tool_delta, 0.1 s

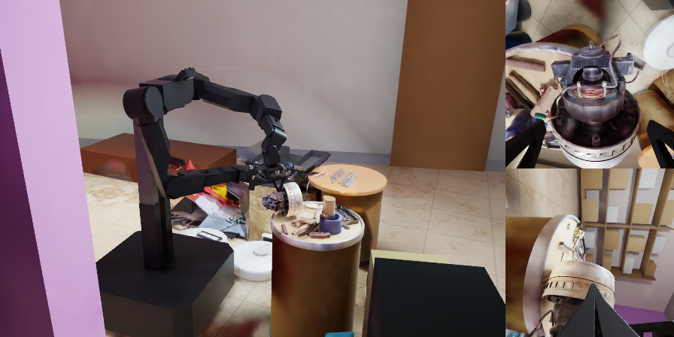R 80 756 1896, 97 18 -17, 17 -98 -3, 0. L 95 720 1769, 14 99 4, -29 1 96, 99. Camera 869, 0 34 94, 100 0 0

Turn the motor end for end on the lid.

R498499504500500500500 L497504520499500498500
